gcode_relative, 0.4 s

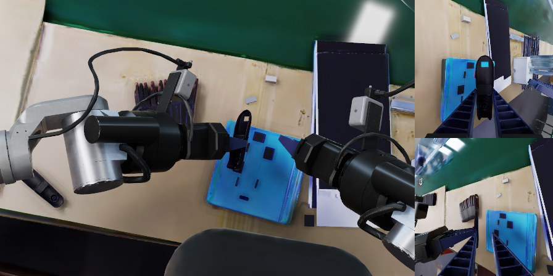R 332 -74 165, 45 57 -69, 0 -77 -64, 26. L 326 7 115, 30 -68 -67, -1 -70 71, 27. Camera 125 22 1117, 20 3 -98, 16 -99 0

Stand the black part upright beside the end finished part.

T1 G91 G1 X15.5 Y44.4 Z-21.0 A0.0 B-0.1 C0.1 S27.0
T2 G91 G1 X3.5 Y5.1 Z3.4 A-3.7 B0.5 C0.5 S14.5
